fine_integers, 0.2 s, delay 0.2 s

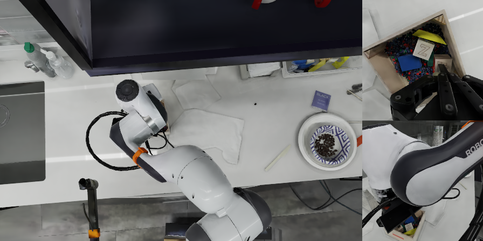R 585 382 50, -1 -1 -100, 22 98 -1, 0. Camera 346 223 1296, 18 1 -98, 4 -100 0
58460,38180,4972,-3480,-31168,196,6

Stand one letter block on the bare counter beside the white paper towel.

59547,36124,3576,-3230,-31180,49,0
